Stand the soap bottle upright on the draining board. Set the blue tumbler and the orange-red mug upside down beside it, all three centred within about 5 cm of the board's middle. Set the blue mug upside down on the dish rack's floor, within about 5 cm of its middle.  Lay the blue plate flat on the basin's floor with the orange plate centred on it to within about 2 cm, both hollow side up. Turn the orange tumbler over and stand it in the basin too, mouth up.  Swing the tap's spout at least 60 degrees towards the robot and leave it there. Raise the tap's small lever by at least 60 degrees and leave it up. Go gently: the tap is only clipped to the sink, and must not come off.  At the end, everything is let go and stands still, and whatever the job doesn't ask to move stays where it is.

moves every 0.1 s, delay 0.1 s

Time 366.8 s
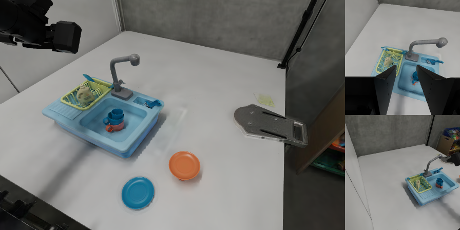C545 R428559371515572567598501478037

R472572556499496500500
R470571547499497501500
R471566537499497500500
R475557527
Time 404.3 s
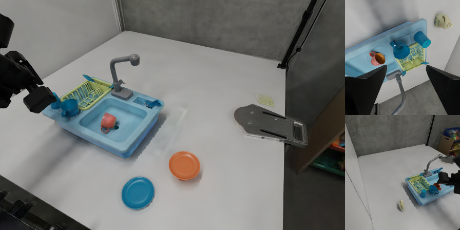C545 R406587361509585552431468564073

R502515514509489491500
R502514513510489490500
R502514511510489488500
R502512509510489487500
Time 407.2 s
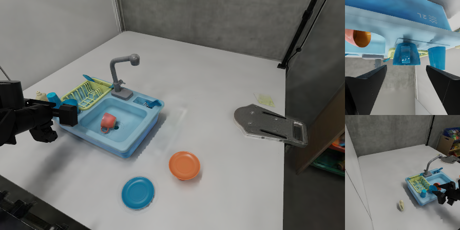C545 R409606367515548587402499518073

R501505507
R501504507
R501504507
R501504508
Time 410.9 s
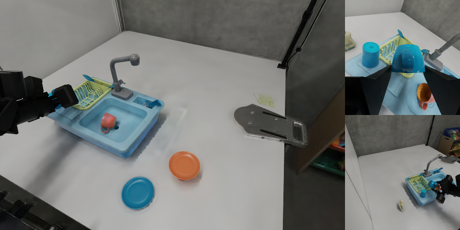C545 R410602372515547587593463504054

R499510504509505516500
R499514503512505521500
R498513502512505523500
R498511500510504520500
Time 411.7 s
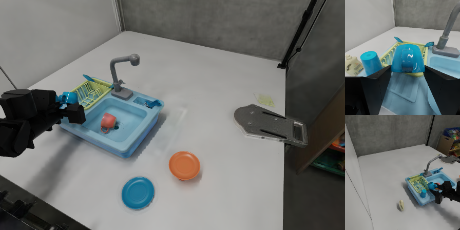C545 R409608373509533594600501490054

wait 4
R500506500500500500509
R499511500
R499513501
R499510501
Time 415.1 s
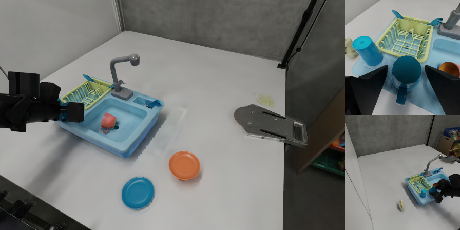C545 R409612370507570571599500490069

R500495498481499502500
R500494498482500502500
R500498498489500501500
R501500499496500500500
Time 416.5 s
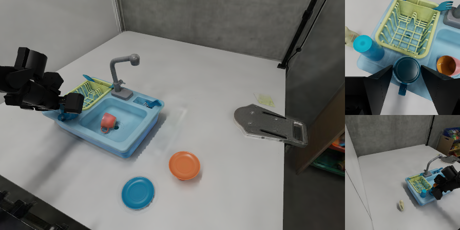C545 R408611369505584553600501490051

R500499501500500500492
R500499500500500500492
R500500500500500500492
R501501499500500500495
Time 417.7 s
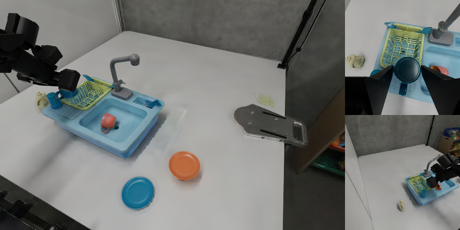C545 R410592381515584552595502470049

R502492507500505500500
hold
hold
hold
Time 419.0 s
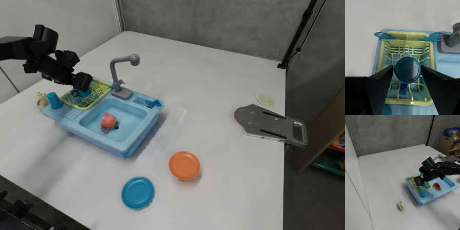C545 R413608397522584549591500459049

hold
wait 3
R499506501
R500512501
R500515501
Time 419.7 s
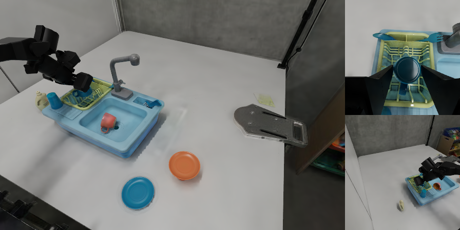C545 R413608397522584550591500459049

R500516501
R500516501
R500512500
R500512500
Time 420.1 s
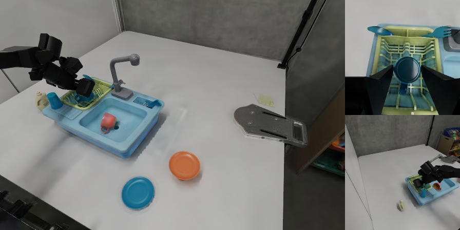C545 R413615398522584550591500459049

R501514500
R500515501
R500517500
R500516501
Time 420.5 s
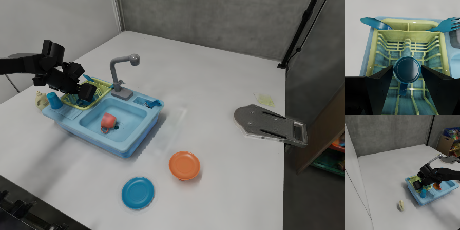C545 R413620398522584550591500459049

R500512500
R500507500
R500503500
R500502500500500500514
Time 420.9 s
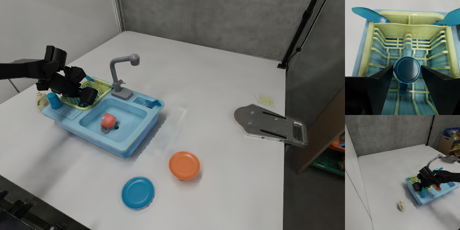C545 R413623398522584550591500459049

R500502500500500500510
R500501500500500500506
R500501499499500500495
R500501500500500500506
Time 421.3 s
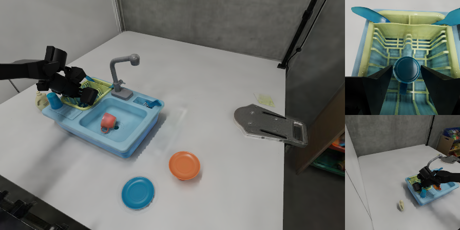C545 R413624398522584550591500459060

hold
hold
hold
hold
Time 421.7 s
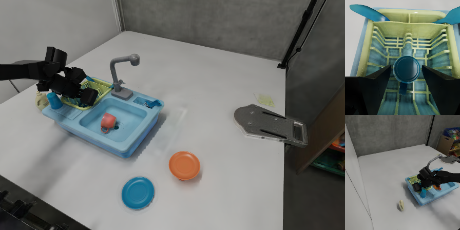C545 R413624398522584550591500459057

hold
R499477497
R498453494
R507449480497505506500
R518457469495509511500
R525466461494512514500
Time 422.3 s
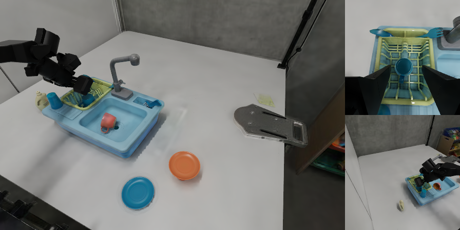C545 R414608393520586547590503456057

R525467460493513513500
R522463461494512513505
R523462459494512513505
R513478476496507508500
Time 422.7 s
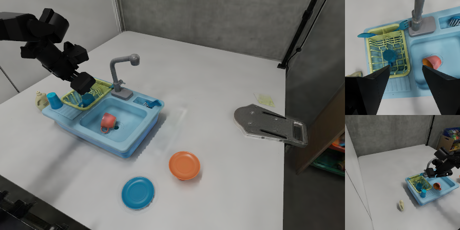C545 R425591376510593535577516438062

R505493493499503503500
R498501501
hold
hold
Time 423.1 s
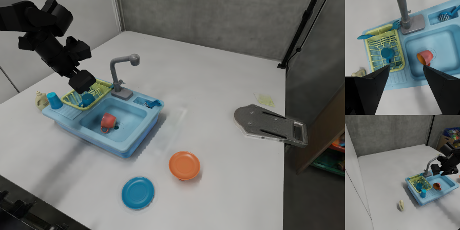C545 R426589374508594534575517436062

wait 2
R502502500500502501500
R506509499499507504500
R511517498498513507500
R515526498498519511500
R519531496498524514500
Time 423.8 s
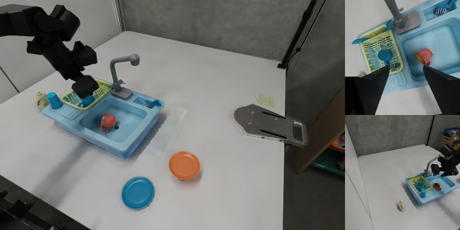C545 R429594373506595532565520427062

R522535495497528516500
R522537493496530516500
R522537491496531516500
R521535490496530515500
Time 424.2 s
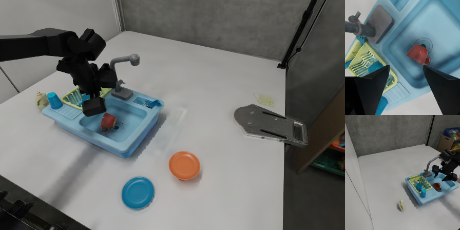C545 R439610370497597526521526406062

R519532491496527514500
R516528491496523512500
R511521493497518509500
R506513496498511506500
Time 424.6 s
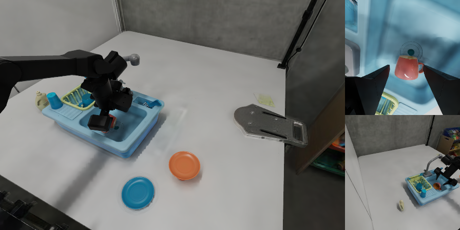C545 R445620366490597523487521403062

R502504499499504502500
hold
hold
hold
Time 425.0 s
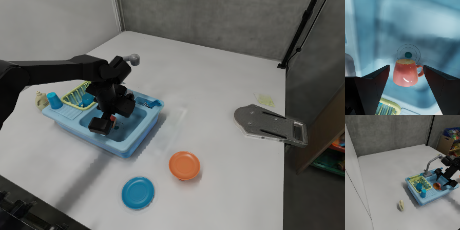C545 R445622366489597522480520404062

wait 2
R500503500500500500495
R500506501500500500495
R499507502
R499506502
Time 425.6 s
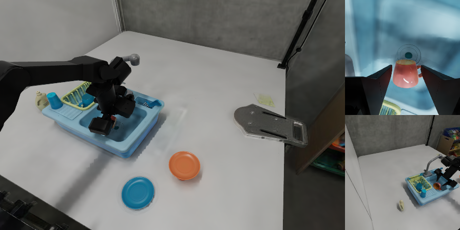C545 R445624366489597522481520404058

R499505502
R499505502
R499505502500499500500
R499505502
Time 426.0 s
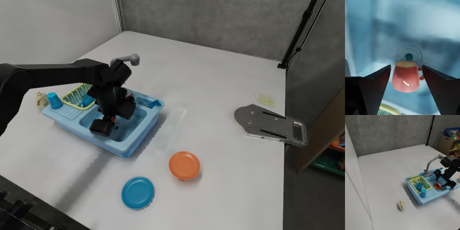C545 R445625367489597522481520404058

R499503501
R500503501
R500503502
R499505501
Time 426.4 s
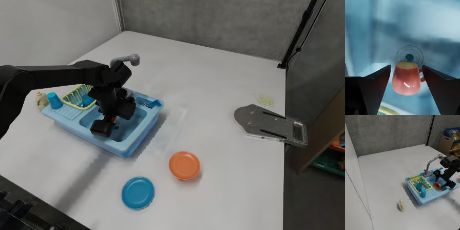C545 R445627367489597522481520404058

R499505501
R499504501
R499504502
R499505501
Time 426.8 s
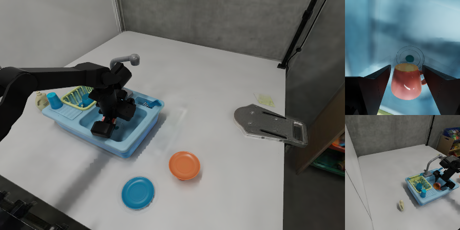C545 R445629367488597522481520404058

R499502501501500500495
R500500501501500500495
R500500500500500500492
R500499501500500500492
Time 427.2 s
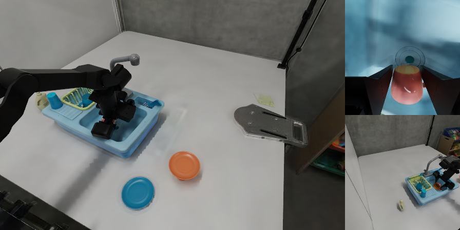C545 R445629368489597523482521404049

R499501500500500500492
R500500500500500500492
R500500500500500500495
R500500500500500500495
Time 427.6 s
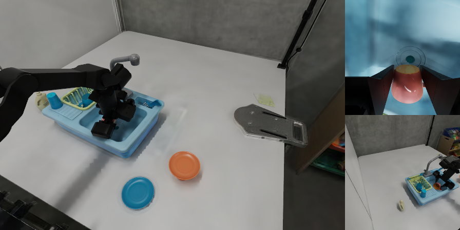C545 R445629368489597523482520404045

R500501500500500500506
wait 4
R497478500501499498500
R494457500502497497500
R486453501506493493500
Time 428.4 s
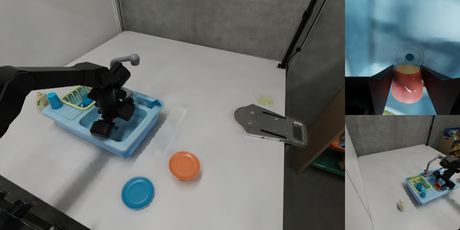C545 R444625368489597523483521404045

R481460502509490489500
R476468502509489488500
R476467502510489487500
R477465502510489487500
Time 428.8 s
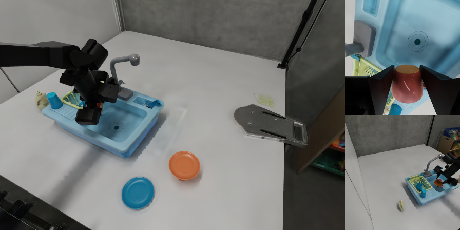C545 R435607369500594535502535406045

R478465502510488487500
R477466503509488488500
R476466502510489488500
R477465502510489487500
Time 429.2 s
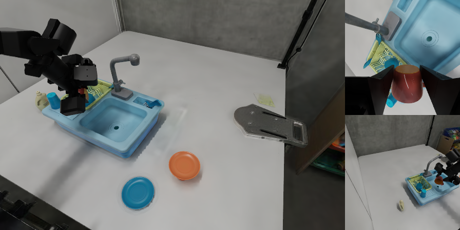C545 R426593370509587548523545414045

R477466502510489487500
R477465502510489488500
R477465502510489488500
R486478501506493492500
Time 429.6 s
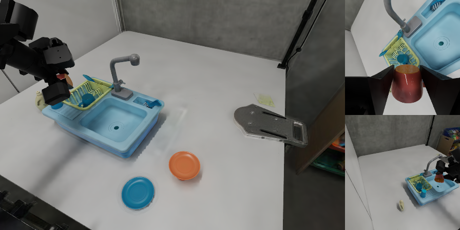C545 R417580371515578561544550426045

R496492500502498497500
hold
hold
hold
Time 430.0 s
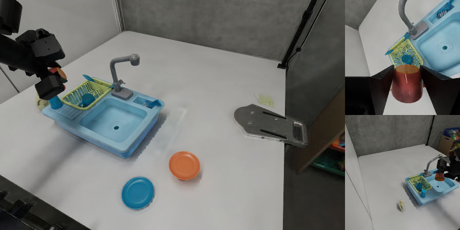C545 R416578371516576563548550428045

hold
R500500501
R500503503501498499500
R499507506502496498500
R499510509503494498500
R500512512504493497500
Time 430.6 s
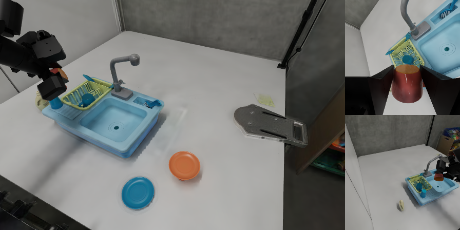C545 R416579373515574565551551430045

R500514513505492495500
R499517513506491494500
R498518514508489493500
R498519513508488493500
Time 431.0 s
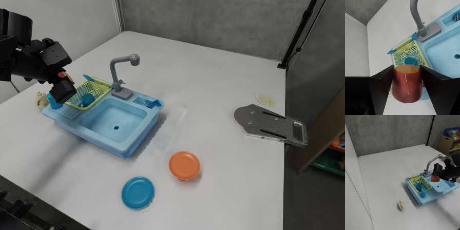C545 R415586379511567573563552443045

R498519512509488492500
R497519510510488490500
R498518508510488489500
R497516505511488488500
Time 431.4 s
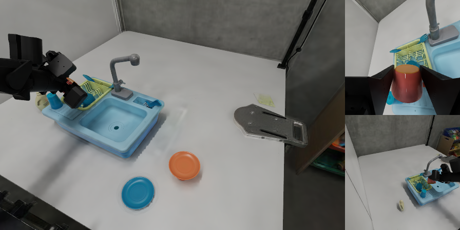C545 R414594383505556583578550462045

R497515502511488488500
R496515499511488487500
R496513497511489486500
R495511494511490486500
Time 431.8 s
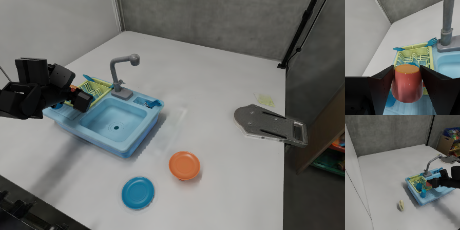C545 R413600383499542591591539483045

R495508492511491486500
R495506490511491487500
R495506489511492487500
R495505488510493488500
